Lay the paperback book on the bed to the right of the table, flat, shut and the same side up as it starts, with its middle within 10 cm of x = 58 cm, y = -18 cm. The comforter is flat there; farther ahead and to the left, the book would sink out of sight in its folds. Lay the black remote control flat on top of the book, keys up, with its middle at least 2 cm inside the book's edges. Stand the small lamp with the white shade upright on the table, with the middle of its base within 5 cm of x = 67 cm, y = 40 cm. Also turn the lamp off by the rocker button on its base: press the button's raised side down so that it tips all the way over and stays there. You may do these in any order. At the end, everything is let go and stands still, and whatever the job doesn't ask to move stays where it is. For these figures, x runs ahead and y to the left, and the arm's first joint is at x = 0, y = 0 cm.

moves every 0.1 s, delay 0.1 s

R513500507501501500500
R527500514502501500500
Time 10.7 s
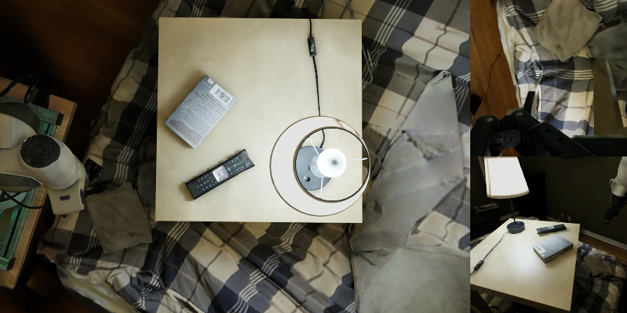C587 R411851243500597475554521581088e294761264

R537500519503501500500
R546501522504502500493
R551502523505503501493
R553503523506504501495
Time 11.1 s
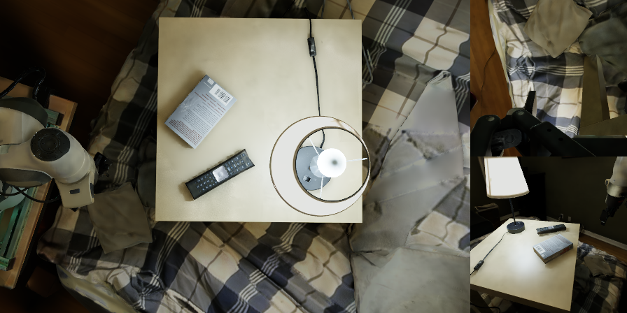C587 R419850247501597476554520582083e301758263

R545503519505503501500
R546503519505503501500
R547502520504503500500
R551500521504503500500
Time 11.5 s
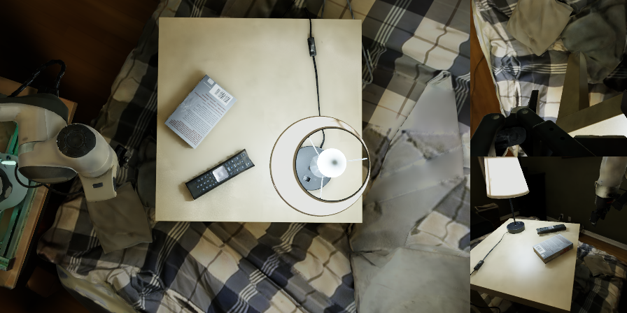C587 R430851254500598481556516582081e314753260

R544500517503503500500
R545500517503503500493
R547501517503503500493
R551501519503503500494
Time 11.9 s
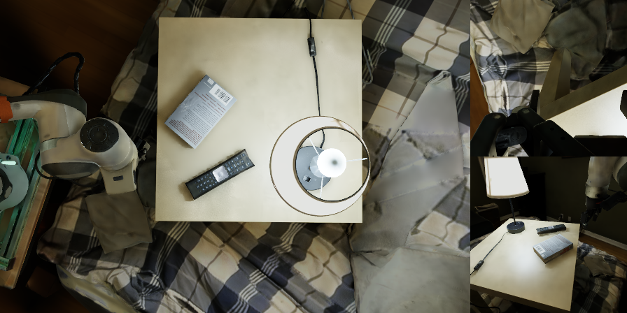C587 R441851260500599484557513581077e326751257

R544501516503503500500
R546501517504503500500
R547501518504503500500
R550500520504503500500
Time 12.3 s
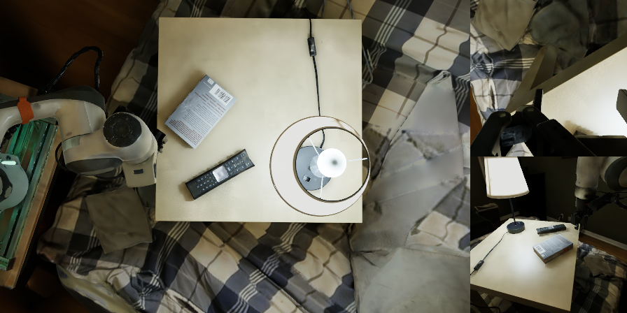C587 R452852265500599488559510580074e339750253

R543500517503502500500
R543501517503503501493
R544500518503503501493
R547499520503503502494
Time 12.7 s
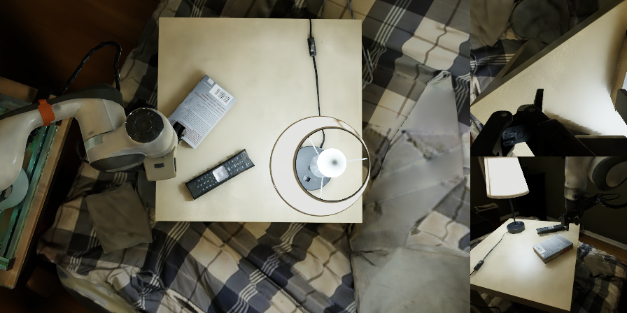C587 R464852270502600491560506580069e351752248

R539499517503503502500
R540500519503503502500
R542500520503503502500
R543499521503503502500
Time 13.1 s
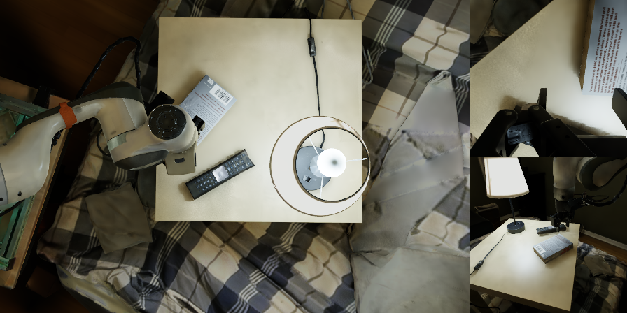C587 R475852276502600495561503579066e363756244

R538499519502502502500
R534499515502502503494
R529500512501502502494
R526499509501503502495
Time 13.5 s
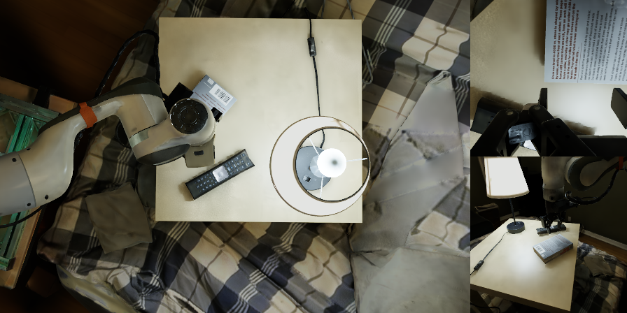C587 R485852282502600499561500579063e373761242

R522499507500503502500
R518498505499502502500
R515498503
R513498502499502501500
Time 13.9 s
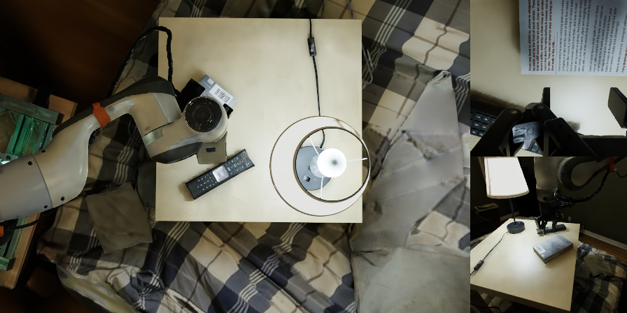C587 R491853285501600501562499578060e379765242

R512498502
R512498501
R510497500
R507498499
